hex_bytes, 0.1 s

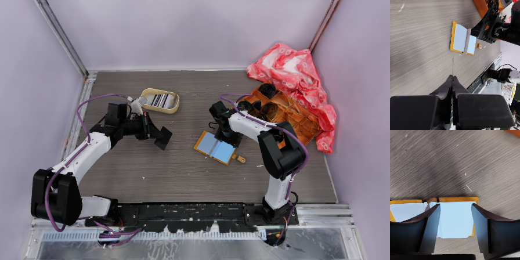R 134 944 467, 23 93 28, 87 -7 -48, 57. L -151 818 442, 73 56 40, 67 -70 -24, 1. Camera 966, -1 87 49, 100 2 0

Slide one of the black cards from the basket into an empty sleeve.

8107D380880F7FF7D1658800800800800800800FFF
